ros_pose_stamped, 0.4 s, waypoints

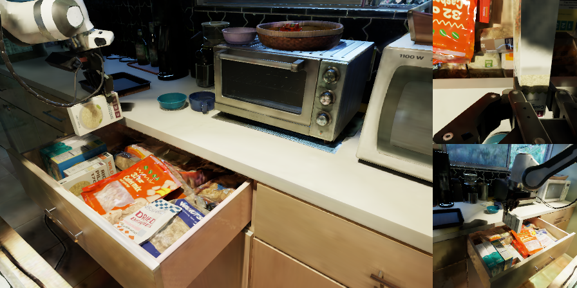R 527 239 355, 19 -1 -98, 6 100 0, 28. Camera 31 -589 673, 69 53 -49, 60 -80 -3
pose: {position: {x: 0.5267, y: 0.2394, z: 0.3554}, orientation: {x: 0.031, y: 0.995, z: -0.003, w: 0.094}}
gripper: {position: 0.0279}

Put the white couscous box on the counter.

pose: {position: {x: 0.6904, y: 0.2882, z: 0.3690}, orientation: {x: 0.024, y: 0.996, z: -0.002, w: 0.087}}
gripper: {position: 0.0000}
